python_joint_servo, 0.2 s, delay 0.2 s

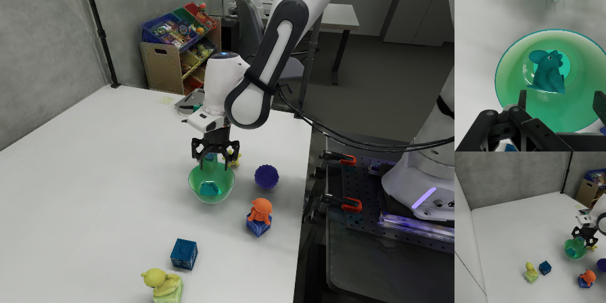R joints -13 33 14 -129 -3 165 -107, 550 37 120, 7 12 -99, -94 -32 -11, 72. Camera 347 554 663, 22 -73 -65, -96 -29 0
arm.servo_j([-0.225, 0.581, 0.240, -2.246, -0.047, 2.876, -1.870])
arm.gripper.move(0.072)

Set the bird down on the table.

arm.servo_j([-0.231, 0.612, 0.266, -2.214, -0.036, 2.862, -1.892])
arm.gripper.move(0.073)
